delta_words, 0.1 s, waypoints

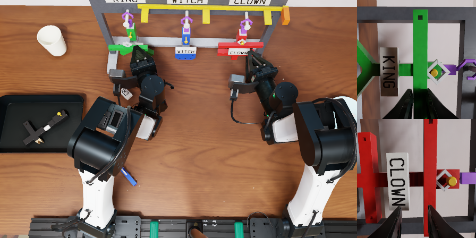R 211 766 469, -31 2 95, 2 -100 3, 24. L -121 743 476, -33 0 95, -1 -100 0, 12. Camera 892, 0 94 34, 100 0 0

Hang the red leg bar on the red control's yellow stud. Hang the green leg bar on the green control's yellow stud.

R right 6 up 14 near 15 tipaway 2 open 1 L right 5 down 1 away 8 cw 2 close 12
